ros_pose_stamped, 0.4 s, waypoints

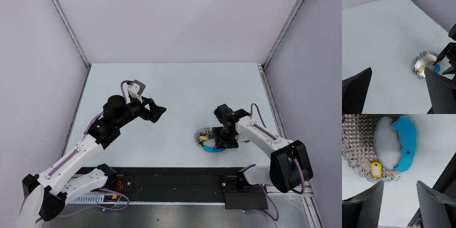R 184 -185 70, 4 1 -100, -100 -7 -4, 52. L 259 87 287, 71 -68 -18, -63 -73 25, 85. Camera -192 11 952, 52 2 -85, 1 -100 -1
right_pose: {position: {x: 0.1840, y: -0.1851, z: 0.0697}, orientation: {x: -0.733, y: 0.680, z: -0.014, w: 0.016}}
right_gripper: {position: 0.0523}
left_pose: {position: {x: 0.2592, y: 0.0870, z: 0.2866}, orientation: {x: 0.745, y: -0.192, z: 0.557, w: 0.312}}
left_gripper: {position: 0.0846}

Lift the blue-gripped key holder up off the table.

right_pose: {position: {x: 0.1748, y: -0.1896, z: 0.0638}, orientation: {x: -0.725, y: 0.689, z: -0.001, w: -0.003}}
right_gripper: {position: 0.0516}
left_pose: {position: {x: 0.2593, y: 0.0870, z: 0.2867}, orientation: {x: 0.745, y: -0.192, z: 0.557, w: 0.312}}
